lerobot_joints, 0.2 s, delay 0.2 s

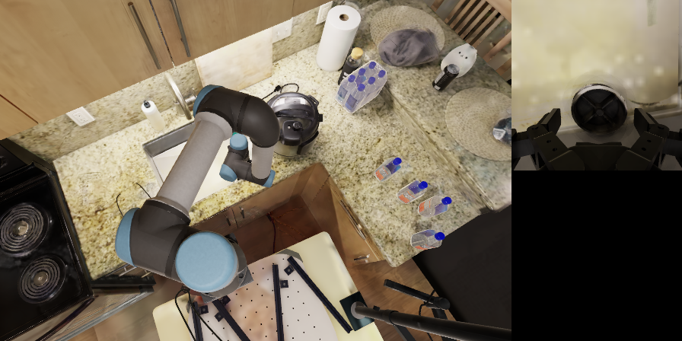R joints -223 11 84 -180 -93 -36, 425 -231 63, -10 1 -100, -11 -99 0, 85. Camera -81 -73 1458, 33 -15 -93, -41 -91 0
{"j1.pos": -222.7, "j2.pos": 10.5, "j3.pos": 83.9, "j4.pos": -179.8, "j5.pos": -93.4, "j6.pos": -36.4, "grip.pos": 100}

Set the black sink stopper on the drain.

{"j1.pos": -223.1, "j2.pos": 11.1, "j3.pos": 83.6, "j4.pos": -180.2, "j5.pos": -93.5, "j6.pos": -36.9, "grip.pos": 45}
